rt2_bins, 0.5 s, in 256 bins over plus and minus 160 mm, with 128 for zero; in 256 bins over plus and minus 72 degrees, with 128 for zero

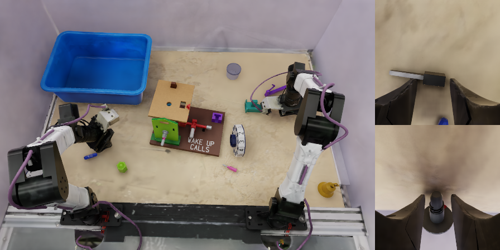R 434 -455 15, 6 -22 -97, 99 16 2, 34. L 272 300 26, 43 -47 -77, -74 -68 0, 44. Camera -158 -1 963, 47 0 -88, 2 -100 2

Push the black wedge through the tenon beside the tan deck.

0 128 128 128 128 128 128 251 129 126 134 129 128 116 129
